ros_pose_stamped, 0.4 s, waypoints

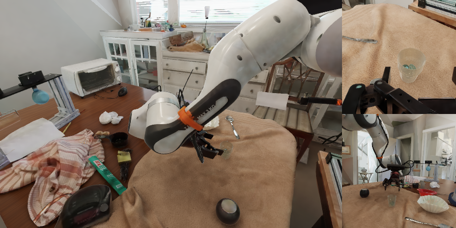R 494 27 88, -66 -60 -46, -67 74 -1, 87. Camera 387 525 529, 45 -72 -52, -86 -52 -3
pose: {position: {x: 0.4942, y: 0.0269, z: 0.0884}, orientation: {x: 0.307, y: -0.796, z: 0.191, w: 0.486}}
gripper: {position: 0.0874}

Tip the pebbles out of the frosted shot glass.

pose: {position: {x: 0.4940, y: 0.0134, z: 0.0672}, orientation: {x: 0.307, y: -0.786, z: 0.200, w: 0.499}}
gripper: {position: 0.0880}
